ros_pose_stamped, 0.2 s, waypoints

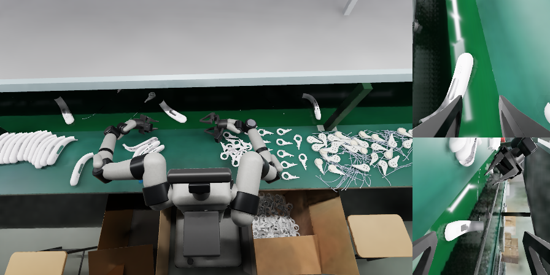R 433 0 144, 9 96 -24, 16 23 96, 89. L 466 276 107, 27 -76 -59, -79 18 -59, 37. Camera -189 -28 1194, 46 1 -89, -1 -100 -2
right_pose: {position: {x: 0.4331, y: -0.0004, z: 0.1440}, orientation: {x: -0.093, y: -0.783, z: -0.614, w: 0.012}}
right_gripper: {position: 0.0891}
left_pose: {position: {x: 0.4660, y: 0.2758, z: 0.1071}, orientation: {x: 0.466, y: -0.761, z: 0.442, w: 0.093}}
left_gripper: {position: 0.0372}

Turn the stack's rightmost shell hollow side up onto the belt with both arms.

right_pose: {position: {x: 0.4397, y: 0.0222, z: 0.1397}, orientation: {x: -0.074, y: -0.770, z: -0.632, w: 0.049}}
left_pose: {position: {x: 0.4666, y: 0.2623, z: 0.1128}, orientation: {x: 0.550, y: -0.745, z: 0.353, w: 0.135}}
left_gripper: {position: 0.0381}
